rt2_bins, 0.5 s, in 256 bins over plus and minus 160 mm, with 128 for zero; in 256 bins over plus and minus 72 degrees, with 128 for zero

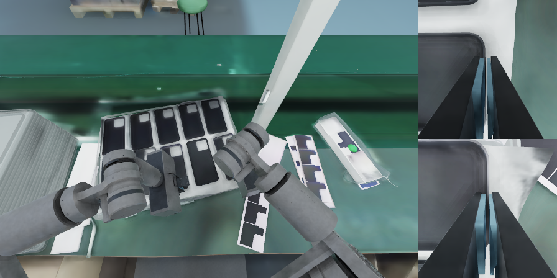R 479 -181 71, 2 -4 -100, -96 -28 0, 2. L 435 10 78, 5 -20 -98, -97 -23 0, 2. Camera 316 -82 625, 48 0 -87, 0 -100 1

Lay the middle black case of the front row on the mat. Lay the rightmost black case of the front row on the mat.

0 127 127 137 128 128 128 255 127 129 137 128 128 128 255
